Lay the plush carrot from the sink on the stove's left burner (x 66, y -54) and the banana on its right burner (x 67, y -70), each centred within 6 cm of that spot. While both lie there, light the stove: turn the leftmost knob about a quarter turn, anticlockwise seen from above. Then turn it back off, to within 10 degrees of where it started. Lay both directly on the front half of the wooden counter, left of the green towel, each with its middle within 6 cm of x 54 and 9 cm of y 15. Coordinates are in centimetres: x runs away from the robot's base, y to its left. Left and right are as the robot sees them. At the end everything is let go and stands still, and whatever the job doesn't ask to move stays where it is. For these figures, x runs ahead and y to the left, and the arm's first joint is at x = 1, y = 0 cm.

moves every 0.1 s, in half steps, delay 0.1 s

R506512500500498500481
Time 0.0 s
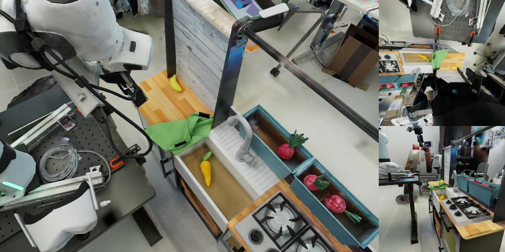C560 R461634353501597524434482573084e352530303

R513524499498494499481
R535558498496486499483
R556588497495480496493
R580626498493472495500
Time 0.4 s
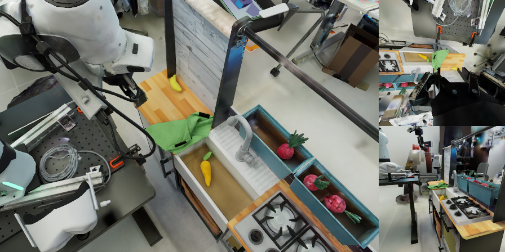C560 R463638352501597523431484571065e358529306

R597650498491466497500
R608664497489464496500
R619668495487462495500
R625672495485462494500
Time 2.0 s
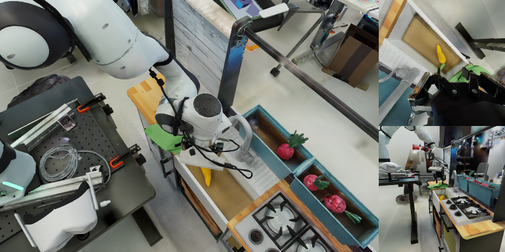C560 R510728349499600505401498516066e432576347

R541558509504498495500
R534530511504498495500
R528514510504498495500
R524504509
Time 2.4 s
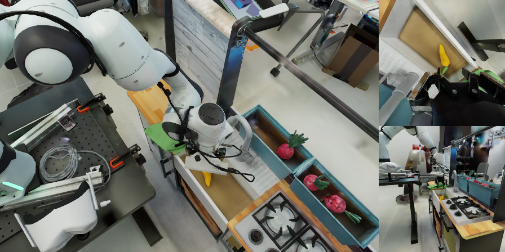C560 R513735349499600505401498515066e436584348

R521500508
R518500504
R516502504
R514504503
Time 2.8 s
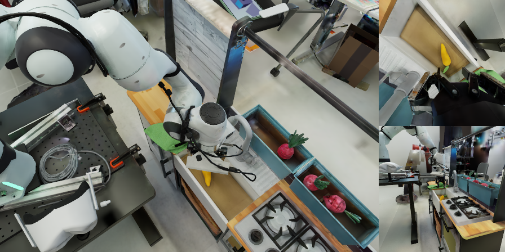C560 R514735350500600506401499515066e436585347

R510504502
R506504502
hold
hold
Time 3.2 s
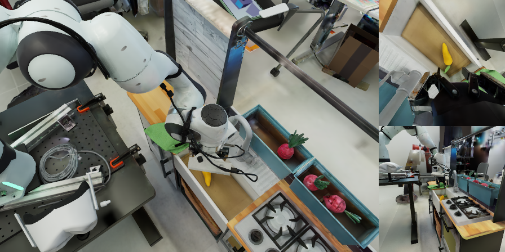C560 R516735350501600507401500515066e437586347

hold
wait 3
R498512499
R496524499
R496560499
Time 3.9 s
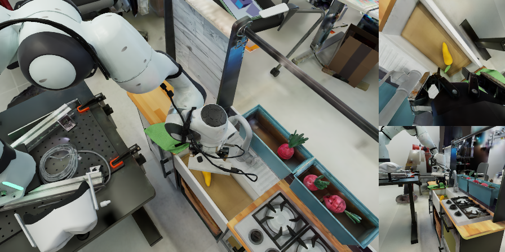C560 R516736350501600507401500515066e437587347

R498594499500498500500
R503614499
R505624498
R510610497
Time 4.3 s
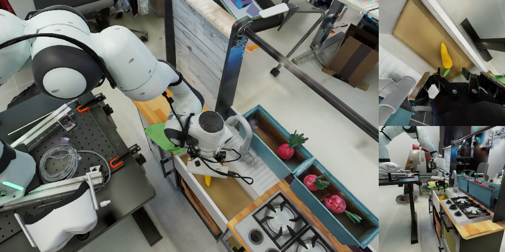C560 R514747350500600507401499514066e439594346

R513592499
R516564502
R518544504
R516524504501498498460
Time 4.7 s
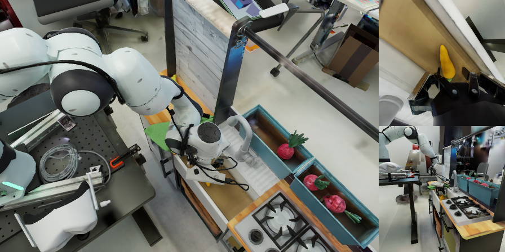C560 R514761349500600506401499514066e441607345

R514512503501500498460
R510504502500500500460
R506502500500500500460
R504502500500500500460
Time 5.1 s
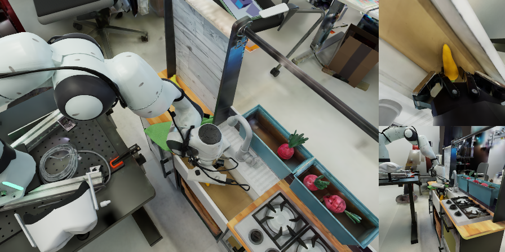C560 R515762350501600507401500514041e441609345

R503502499500500500463
R501502498499500502465
R501502498499500502465
R500502500499500502465
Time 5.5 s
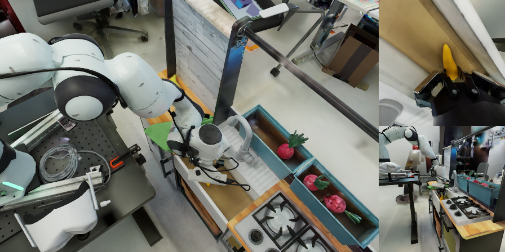C560 R515762350501600507401500514035e441610345

hold
hold
hold
hold
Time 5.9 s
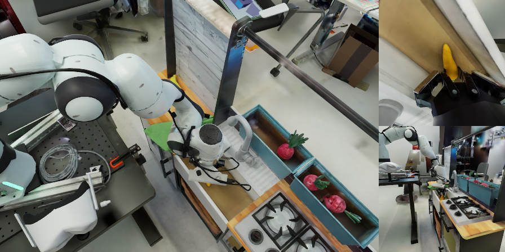C560 R516763350501600507401500513035e441610345

hold
hold
hold
hold
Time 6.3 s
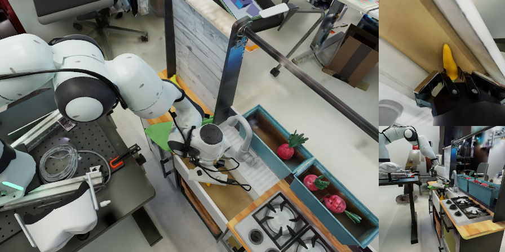C560 R516763350501600507401500514035e441610345

R499484497
R500470496
R503426492
R504384489
R503332482
R496296477
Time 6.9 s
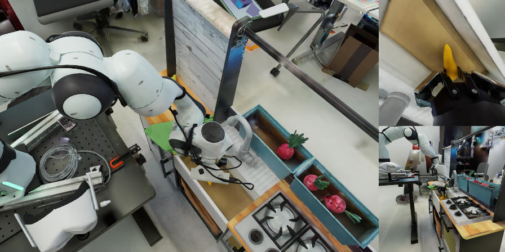C560 R519754350502600507401501514033e440602344

R497282463501510503490
R495284451502522501490
R502328432504544500490
R508376420507560498490
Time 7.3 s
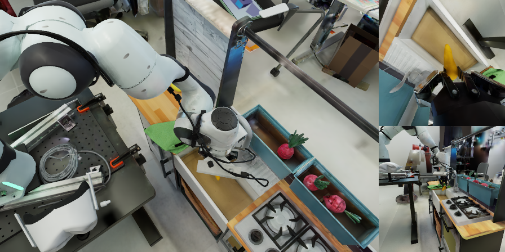C560 R526726344504600508403502523033e438585341

R517428413510570497490
R526466412510576495490
R536484413511578493490
R548490417512580492490
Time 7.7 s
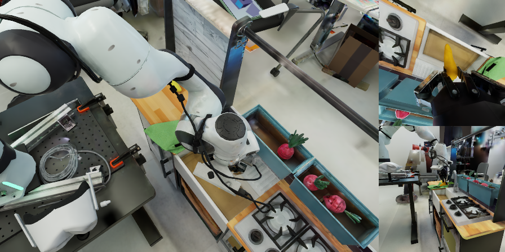C560 R529718332508599510414502552033e436578337

R566492420510580489490
R577496420509580486490
R590500418507580486490
R599504417507580488490
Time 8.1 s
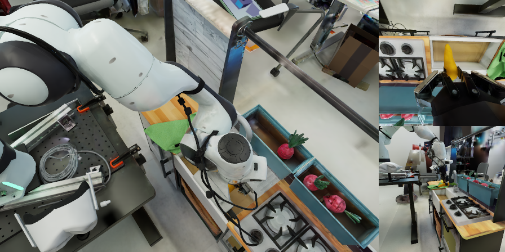C560 R538716318516598510446500584033e439581333

R613506418505578487490
R625510421502576488490
R626512431502568490490
R626516442502560490490
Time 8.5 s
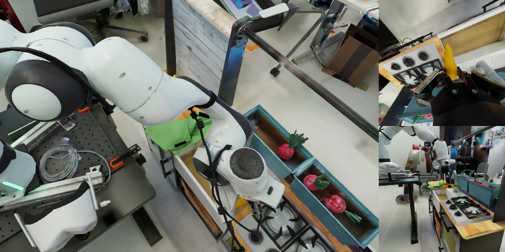C560 R550716306522597505478500598033e442590330

R613524454501548492490
R601532463501538492490
R576550475498524493490
R556564482498514495490
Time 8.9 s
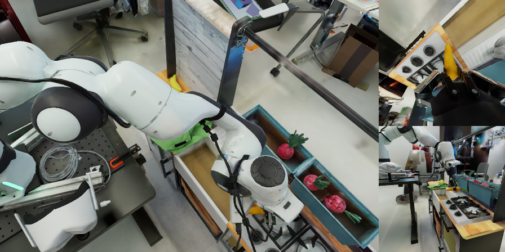C560 R565720299525597499506499600033e444608326

R540564491498506495490
R529556496
R526538499
R523520500
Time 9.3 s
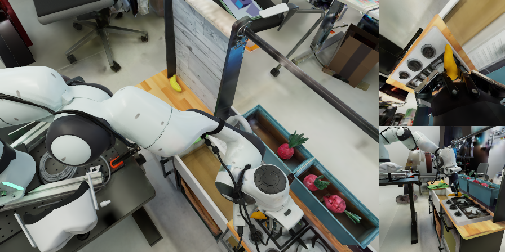C560 R567730298526597499509499600032e444621322

R521504501497498497527
R517494500497498497527
R515492499497498497527
R511494498497500497521
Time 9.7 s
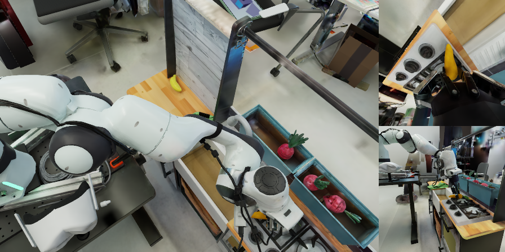C560 R568732298526597499509499600047e443625320

R510492497499500497512
R510492495
R510492497
R507494498
